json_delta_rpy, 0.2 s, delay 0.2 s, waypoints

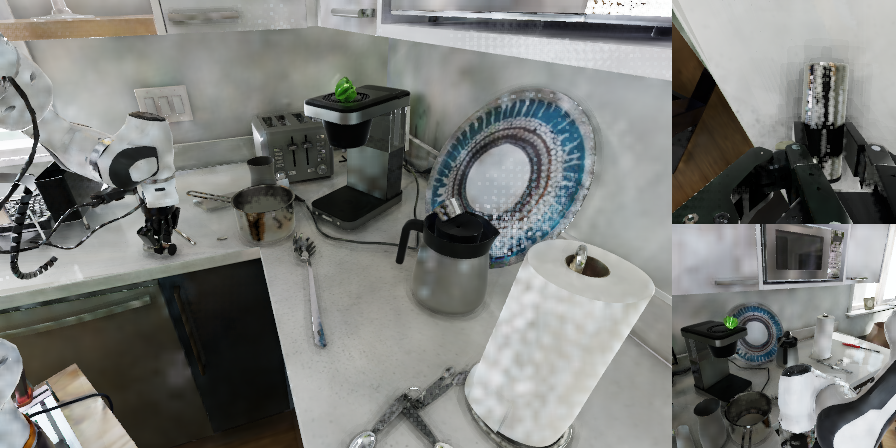R 411 300 25, -10 18 -98, 89 46 0, 31. Camera 127 -544 548, 64 56 -52, 64 -77 -3

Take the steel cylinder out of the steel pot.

{"arm": {"position": {"x": 4.1, "y": 1.2, "z": 3.4}, "rotation": {"roll": 0.2, "pitch": 0.0, "yaw": 0.5}, "grip": 0.00}}
